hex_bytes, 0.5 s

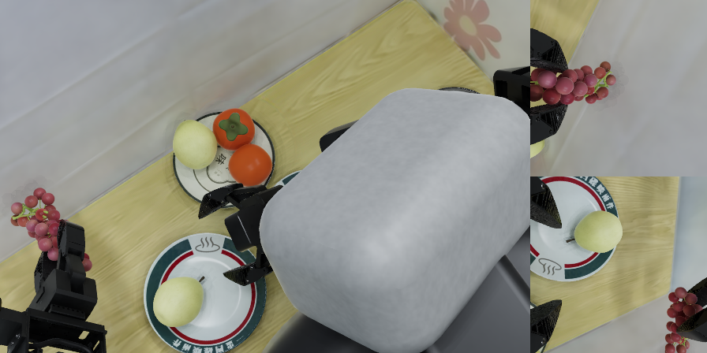R -84 941 200, -67 73 -13, -41 -22 89, 88. L -294 865 199, -29 56 78, 57 -55 61, 36. Camera 1035, 0 95 32, 100 0 0

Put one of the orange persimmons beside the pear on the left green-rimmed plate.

5549D265A424764CC30A0800800800800800800FFF
